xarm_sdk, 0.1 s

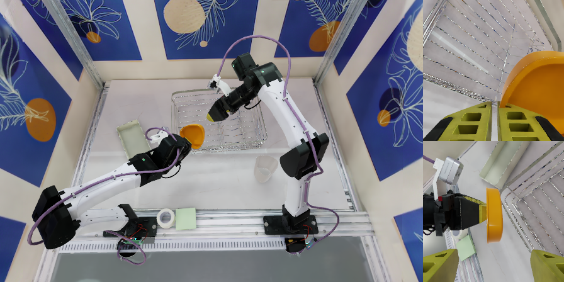R 314 -16 295, -9 74 -66, 79 -35 -51, 56. L 268 88 176, 75 -30 -59, 31 -63 71, 3. Camera -171 -14 944, 50 1 -86, -1 -100 -1
right.set_servo_cartesian([314.0, -16.0, 294.7, -142.7, -33.5, 42.9])
right.set_gripper_position(510)
left.set_servo_cartesian([268.0, 87.6, 175.7, 129.7, -22.4, 50.5])
left.set_gripper_position(24)

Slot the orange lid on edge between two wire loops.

right.set_servo_cartesian([310.2, -14.2, 295.6, -141.7, -33.1, 42.9])
right.set_gripper_position(500)
left.set_servo_cartesian([274.4, 86.0, 195.4, 124.3, -21.8, 53.0])
left.set_gripper_position(0)
